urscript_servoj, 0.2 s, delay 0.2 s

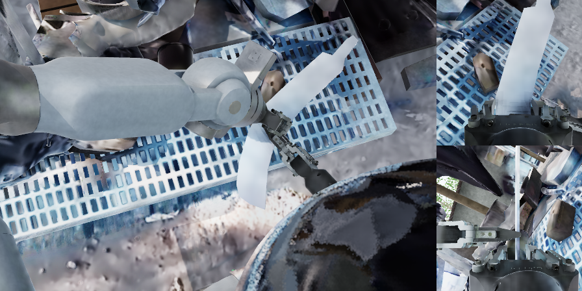R joints -88 62 8 94 83 16 -28, 386 -134 760, 92 39 -3, 15 -41 -90, 30. L joints 149 78 -87 -97 -122 23 -23, 400 -145 771, 13 -42 -90, -80 -58 16, 61. Camera 79 56 1657, 32 -9 -94, -28 -96 0
servoj([-1.5414, 1.0883, 0.1452, 1.6356, 1.4404, 0.2708, -0.4956]) # right
rq_move(181) # right
servoj([2.6064, 1.3652, -1.5107, -1.6847, -2.1207, 0.3998, -0.4026]) # left
rq_move(104) # left

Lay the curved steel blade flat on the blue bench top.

servoj([-1.6303, 1.0514, 0.1742, 1.6624, 1.4648, 0.2905, -0.5565]) # right
rq_move(178) # right
servoj([2.6055, 1.3664, -1.5121, -1.6847, -2.1221, 0.3998, -0.4026]) # left
rq_move(166) # left
